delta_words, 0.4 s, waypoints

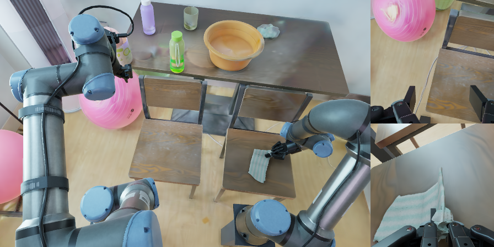R 478 1128 501, -75 65 -7, 26 39 89, 10. L -237 631 571, -4 94 34, 99 0 11, 67. Camera 1180, 2 85 52, 100 -3 0

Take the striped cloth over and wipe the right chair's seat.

R right 3 down 19 away 15 tipaway 0 close 10 L right 0 tipaway 0 open 1
